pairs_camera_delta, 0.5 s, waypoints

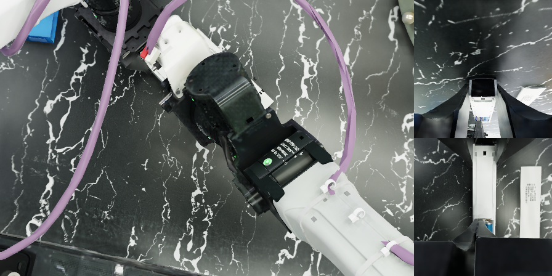R -23 -54 734, -50 -43 75, 72 -69 8, 0. L -79 -116 775, 9 23 97, 72 -69 10, 28. Camera 767, 0 -13 -99

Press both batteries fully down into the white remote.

R: position x=+2 y=+1 z=-6 rotation rx=-0.7 ry=+0.3 rz=-0.2 grip=+15 | L: position x=-18 y=+2 z=+24 rotation rx=+0.3 ry=-4.9 rz=+0.2 grip=-10
